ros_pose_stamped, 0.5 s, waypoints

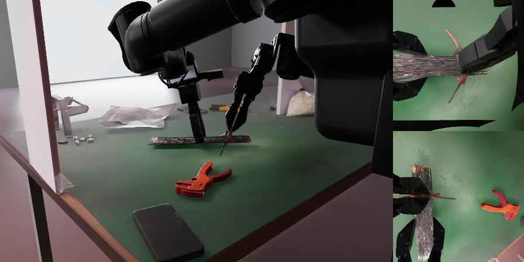R 363 -58 60, 1 48 -88, 68 64 36, 4. L 434 8 26, -16 -14 -98, -68 73 1, 47. Camera -308 671 340, 72 -63 -28, -66 -75 -1
right_pose: {position: {x: 0.3629, y: -0.0578, z: 0.0600}, orientation: {x: -0.356, y: -0.901, z: -0.232, w: 0.085}}
right_gripper: {position: 0.0042}
left_pose: {position: {x: 0.4344, y: 0.0082, z: 0.0259}, orientation: {x: 0.366, y: -0.924, z: 0.037, w: 0.101}}
left_gripper: {position: 0.0474}

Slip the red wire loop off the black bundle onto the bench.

right_pose: {position: {x: 0.2820, y: -0.1360, z: 0.0669}, orientation: {x: -0.356, y: -0.901, z: -0.232, w: 0.084}}
right_gripper: {position: 0.0000}
left_pose: {position: {x: 0.4341, y: 0.0077, z: 0.0266}, orientation: {x: 0.366, y: -0.924, z: 0.038, w: 0.101}}
left_gripper: {position: 0.0403}
